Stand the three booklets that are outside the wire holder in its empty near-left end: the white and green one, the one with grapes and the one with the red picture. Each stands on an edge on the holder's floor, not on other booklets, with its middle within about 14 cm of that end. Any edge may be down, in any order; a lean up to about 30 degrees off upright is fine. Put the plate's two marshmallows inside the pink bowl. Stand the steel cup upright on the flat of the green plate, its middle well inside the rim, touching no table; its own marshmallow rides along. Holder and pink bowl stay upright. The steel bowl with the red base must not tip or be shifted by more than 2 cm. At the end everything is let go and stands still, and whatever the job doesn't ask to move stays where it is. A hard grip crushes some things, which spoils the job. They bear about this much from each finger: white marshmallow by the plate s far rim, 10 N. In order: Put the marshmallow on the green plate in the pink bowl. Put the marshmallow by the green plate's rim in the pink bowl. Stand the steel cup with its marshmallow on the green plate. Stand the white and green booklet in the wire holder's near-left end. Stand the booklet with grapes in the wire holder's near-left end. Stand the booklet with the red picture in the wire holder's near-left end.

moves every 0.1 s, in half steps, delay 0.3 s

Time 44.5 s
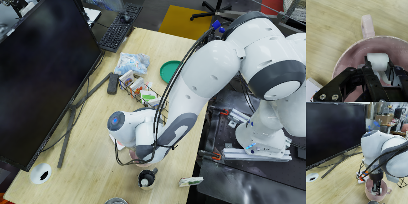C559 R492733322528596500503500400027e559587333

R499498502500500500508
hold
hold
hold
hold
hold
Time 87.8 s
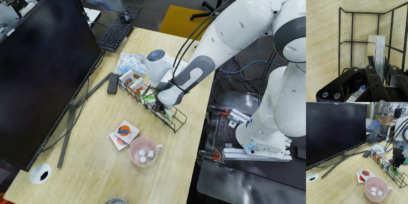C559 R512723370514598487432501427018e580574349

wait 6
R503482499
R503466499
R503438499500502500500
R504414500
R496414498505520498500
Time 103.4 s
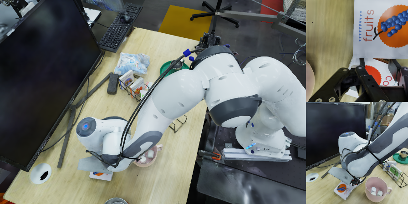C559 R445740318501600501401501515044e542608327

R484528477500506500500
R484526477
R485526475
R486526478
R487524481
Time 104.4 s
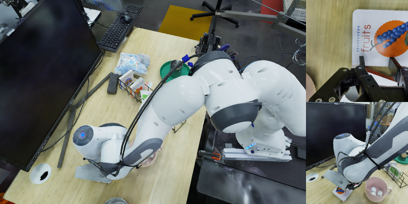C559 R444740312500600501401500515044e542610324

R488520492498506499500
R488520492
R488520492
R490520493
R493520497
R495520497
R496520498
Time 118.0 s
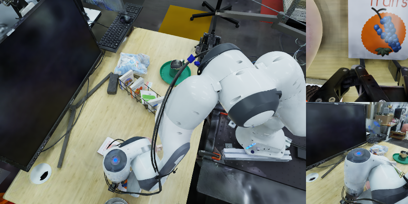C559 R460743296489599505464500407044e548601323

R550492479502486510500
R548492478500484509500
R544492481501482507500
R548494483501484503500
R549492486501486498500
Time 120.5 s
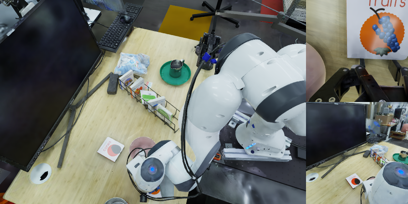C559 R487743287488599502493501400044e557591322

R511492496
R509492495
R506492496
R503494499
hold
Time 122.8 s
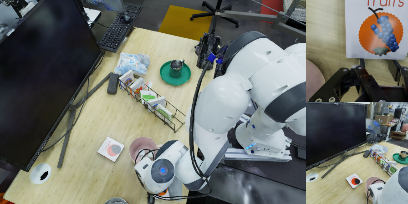C559 R495743286488599501493500400044e560589320

R550492506500514500500
R550492506500516500500
R550492506500516500500
R549492503500516500500
R549492503500516500500
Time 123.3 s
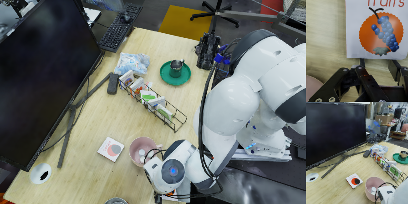C559 R502743286489599502486500401044e564586319

R549492503500516500500
R547492503500516500500
R543492503502514501500
R538492500502512501500
R531494499500508500500
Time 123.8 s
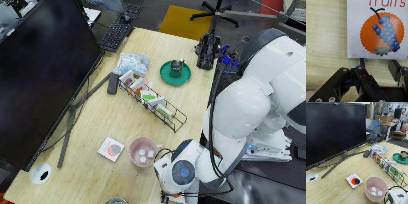C559 R510743286489599503477500403044e568584316

R527494499
R517494501
R512494503
R507494503
R505494503
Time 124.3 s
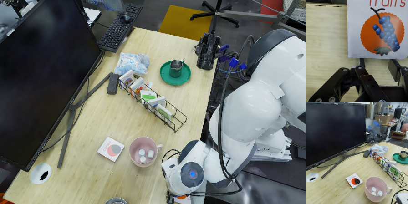C559 R516743286489599503471500404044e571583315

R501476503
R498456504
R501440503507490503500
R505434504513478506500
R516446503520466509500
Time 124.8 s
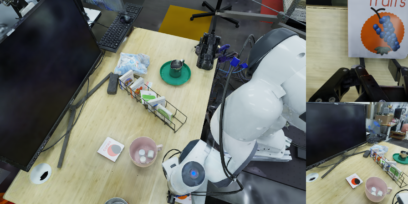C559 R516742286488599503471499404044e572582315

R526460501523460511500
R534476498528458511500
R533488496531458510500
R530492497532458511500
R526494497533458514500
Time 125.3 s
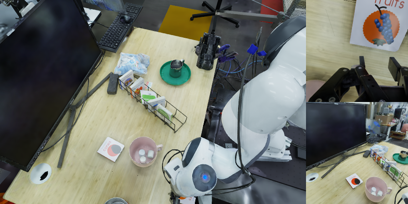C559 R517733284481598508488505401044e579577317

R521494499533456514500
R519494498534456516500
R517494497534456516500
R517492497533456518500
R518492495533458518500
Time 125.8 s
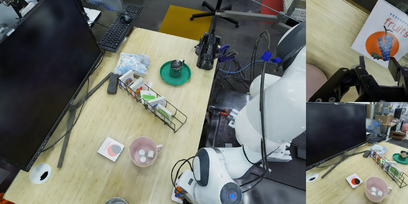C559 R525733283471594518516524404044e585576314

R522494495533458518500
R525494494533458518500
R526496492533456518500
R528496493533456520500
R528496491533456520500
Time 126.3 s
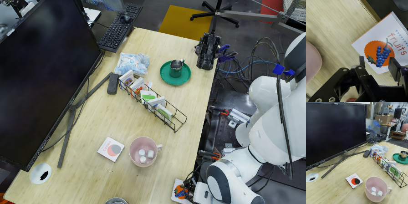C559 R530733282456586525539544419044e589576310

R528496491534458521500
R529496490535458519500
R527498489537458520500
R523500489536460517500
R515500492531468515500
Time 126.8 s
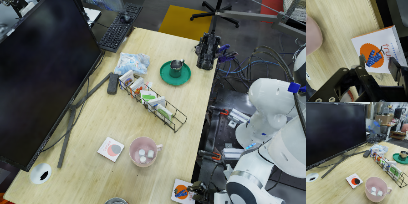C559 R537732280440576526553562442044e594576307

R508504493530472512500
R505506494530474512500
R500510496528478511500
R496514494526480510500
R492518494524482509500
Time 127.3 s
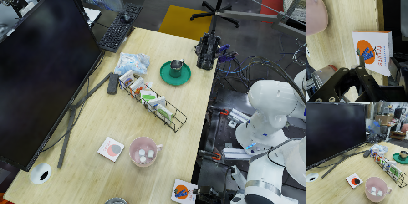C559 R542732279428566524557574465044e598578301

R489518490521486508500
R490514489515490505500
R491508487511494505500
R491504487509496504500
R491500487507496503500
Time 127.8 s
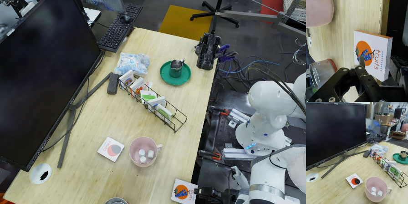C559 R543735280424560524556580479044e599581296

R491500487507496503500
R494502490505498503500
R495504496
R498504499
R500502504
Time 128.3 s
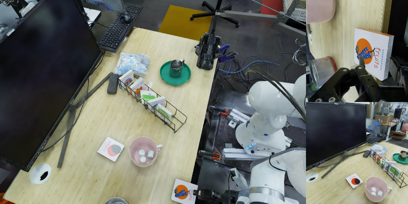C559 R542735279422558523555581482044e599583294

R500500504
R500498504
R500498504
hold
hold
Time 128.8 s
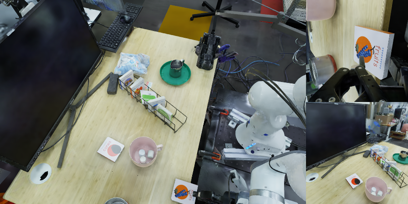C559 R542736278422557524555582484044e599584293

hold
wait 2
R503498499500498500532
R502498501500498500532
R502498501500498500529
R500496500500500500520
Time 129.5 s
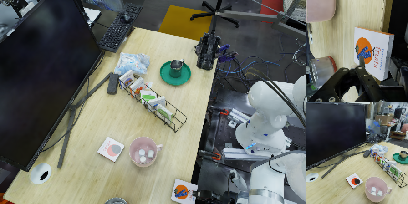C559 R542736278422557524555582483046e598584293

R500496500500500500511
hold
hold
hold
hold
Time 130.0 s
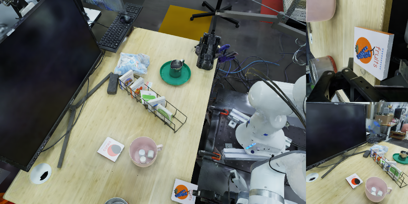C559 R542736278422557524555582483076e598584293

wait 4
R488510506
R477518507
R462528511
R452538513
R456540508
R464540501
R474540494
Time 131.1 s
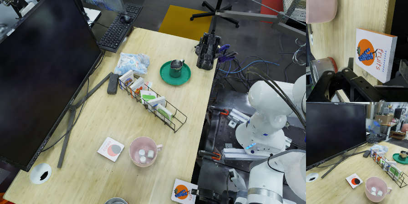C559 R540735280422557525555582484076e597584293

R477540492
R477540493495498497500
R481536493495498497500
R486532493495500497500
R488518492495500497500
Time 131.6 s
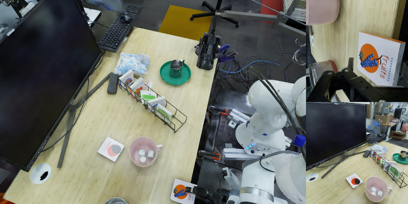C559 R535738282421556526554583485076e595586291

R492508489495500497500
R492498489495500497500
R494492490495500497500
R493492492495500497500
R494496495
R496500500
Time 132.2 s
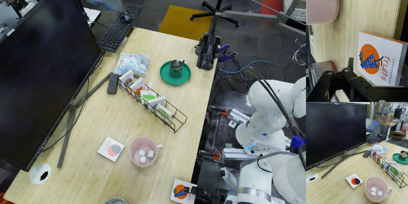C559 R534738282421556526554583485076e594586291

R497504501
R496506503
R497506501
R497506501
R498504499
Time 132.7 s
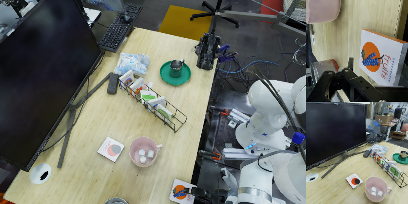C559 R533737281421556525554583484076e594585292

hold
hold
hold
hold
hold
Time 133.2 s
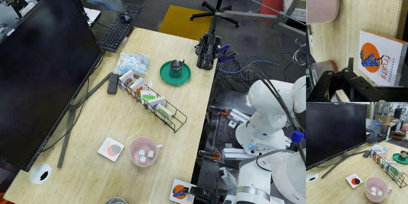C559 R533738281422558525555582483076e594585292

R500496500500500500460
R500494500500500500460
R500486500500500500460
R500480500500500500460
R500468500500500500460
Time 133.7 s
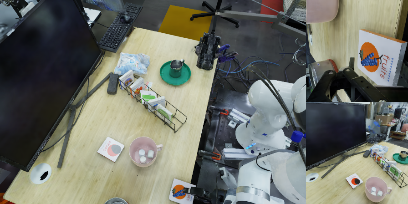C559 R533738281422558524555582483068e594585293

R499458502500500500460
R500442504500500500464
R500426504502502501474
R491416518507498490483
R483410532513496482484
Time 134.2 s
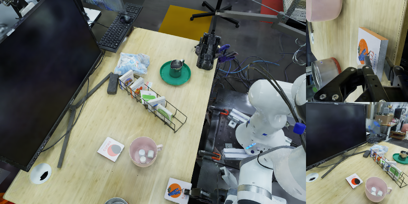C559 R533734280422558523555582483022e594582297

R472412551515496474484
R466414562515496467484
R480438548511498477490
R494460531505498485490
R507482512503500493490
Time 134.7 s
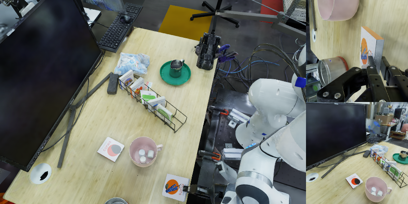C559 R529721283426563524563577491015e596574312

R512496503
R508502502
R505502498
R504502497
R503500495
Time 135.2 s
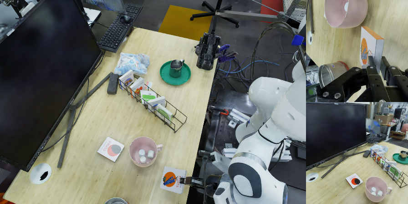C559 R526715288431568525569572494015e598569326

R501500494
R498500495
R495498497
R494498499
R494498499
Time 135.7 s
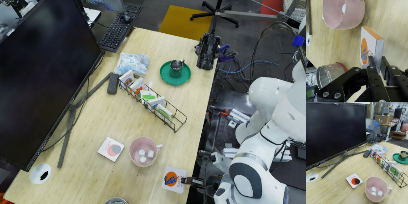C559 R528715288432569526570571494015e598569326

R496500500
hold
hold
hold
hold
hold
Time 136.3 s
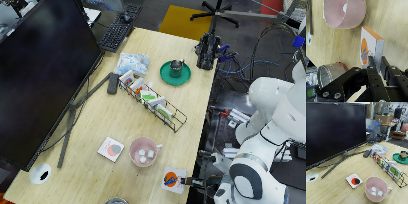C559 R527715288432568526569572494015e598569325

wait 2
R487482518502498490490
R473464538507494481490
R462448557511492472490
R457436568510490465490
R459432572507486461490
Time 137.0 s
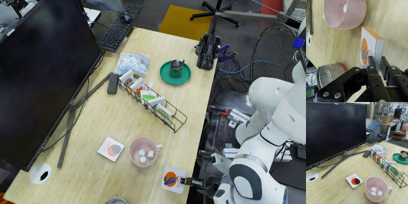C559 R527715289432568527570571496015e598569326

R467434570503484461490
R475438572501482461490
R483442574500482462490
R488446576498480462490
R492450578497478463490
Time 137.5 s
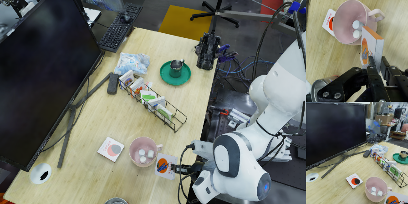C559 R517705301446577533583556506015e602567341

R496452582495476464490
R501454587496476467490
R506458589493476468490
R513460590492474470490
R519466591489472473490
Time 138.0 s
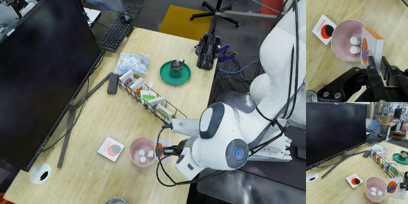C559 R512696316462587531593534517015e609568357

R523470591486472473490
R529474589485472475490
R534480587484470477490
R538484584481468480490
R541488581480466482490e588570590
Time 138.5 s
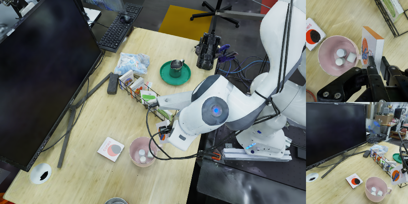C559 R514690334477594526594514530015e618572371

R544492580479466483490
R547494578478464485490
R545498572477464487490
R534498549481472493490
R529500541483476494490
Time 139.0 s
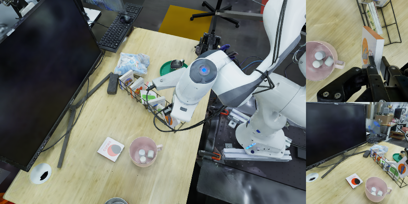C559 R520688351489598517588502547015e630580383

R525504536485476495490
R523506535485478495490
R515504529487484498490
R510506525487486498490
R508508521489486499490
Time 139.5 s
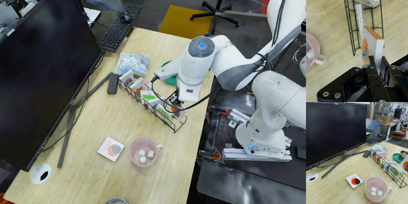C559 R526688362495599509579498561015e639589391

R506510520490488498490
R506510520490488498490
R504510520492490498490
R502510519492490498490
R503510517491490500490
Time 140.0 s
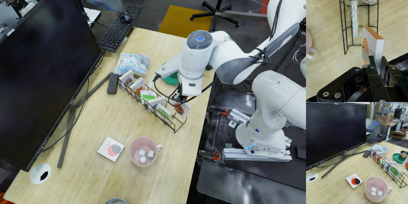C559 R529690366499600505573498568015e642592393

R502508514491492500490e510524520
R498504510493496501490
R495500506494498504490
R494500504494498504490
R492500503496498505490
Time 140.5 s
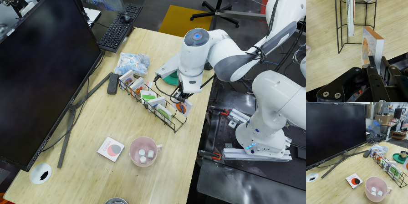C559 R531692369502600502569497572015e642593393

R492500503496498505490
R492500503
R492500503
R495500502
R496500500
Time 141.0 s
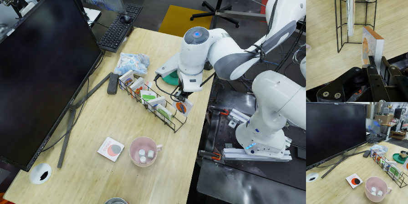C559 R531692369501600501569499573015e643594394

hold
hold
hold
hold
hold
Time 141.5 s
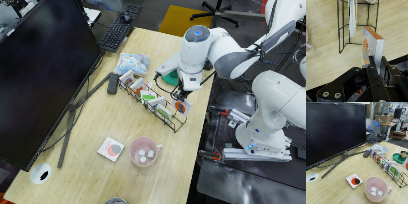C559 R530692369500600499568501573015e643596396

R502532501
R502562501
R501588498
R503598495
R503592495
R502580496
R501566498
R501550498
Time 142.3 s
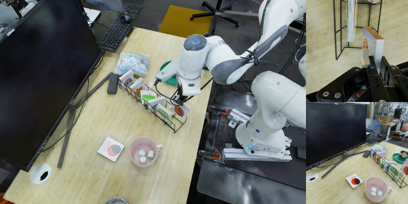C559 R530703370500600499567501574015e640595397

R501542498
R500534500
R500530500
R502526501
R500522500
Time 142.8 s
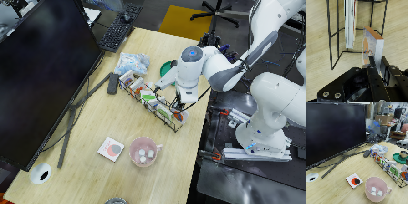C559 R530714369500600499567501574015e632593398

R499520502
R499520502
R499520502
R499514502
R496508503
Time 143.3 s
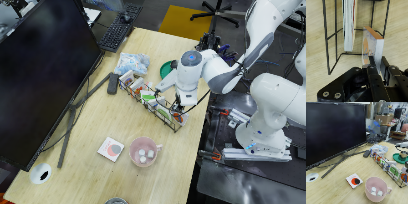C559 R531718369500600499567500574015e629592399

R496504503
R498504504
R498504504
R498504504
R498502504
R501502503
